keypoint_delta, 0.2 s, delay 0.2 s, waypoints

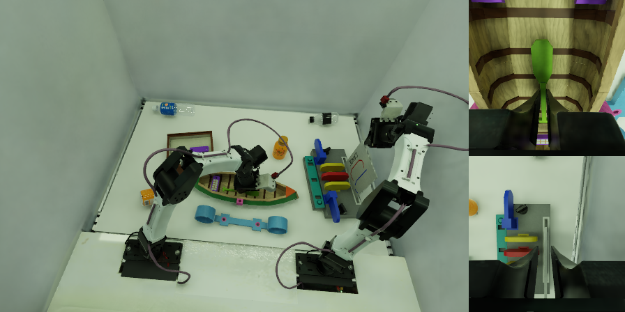R 513 702 553, -2 72 70, 100 0 2, 18. L 53 921 455, 23 97 -5, -14 -1 -99, 7. Camera 944, 2 83 56, 100 -2 0

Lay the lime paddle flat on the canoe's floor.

R499500500497500501506500501 L502500500503499509501498494
